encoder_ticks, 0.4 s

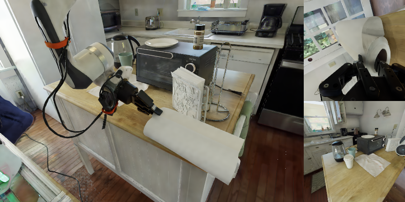R joints -31 24 15 -140 -102 110 97, 410 -322 65, 3 -93 -38, 41 35 -84, 28. Camera 17 -557 405, 71 47 -53, 52 -85 -5
1701,2323,2220,458,885,3305,3146,28

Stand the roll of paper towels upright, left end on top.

1684,2274,2220,429,894,3340,3119,0
